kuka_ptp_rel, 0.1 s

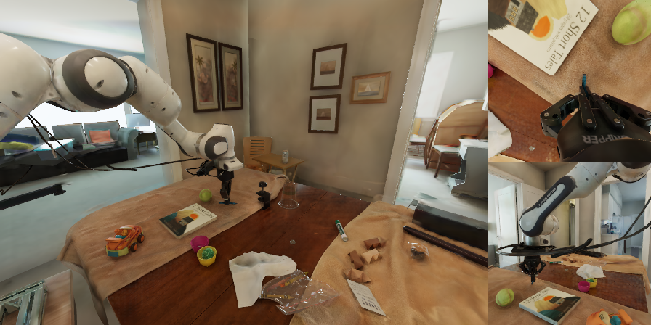R joints 20 46 -6 -86 4 133 62, 689 190 52, 0 0 -100, 75 66 0, 7. Camera 232 -455 476, 63 72 -29, 75 -66 -1

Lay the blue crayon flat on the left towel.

PTP_REL {A1 -0.07, A2 1.08, A3 0.09, A4 0.47, A5 0.05, A6 0.67, A7 -0.01}
GRIP(0.3)
